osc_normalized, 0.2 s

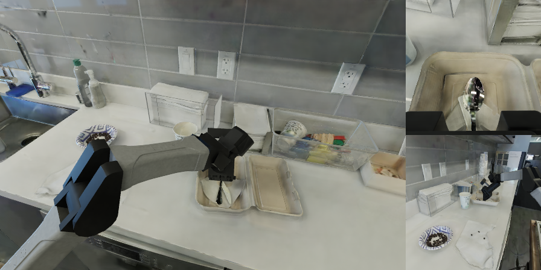R 513 -293 24, 66 10 -74, 20 -98 4, 20. Camera 53 -374 564, 75 24 -62, 32 -95 2

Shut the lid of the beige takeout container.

[-0.029, -0.027, 0.178, -0.017, -0.037, 0.011, 0.47]
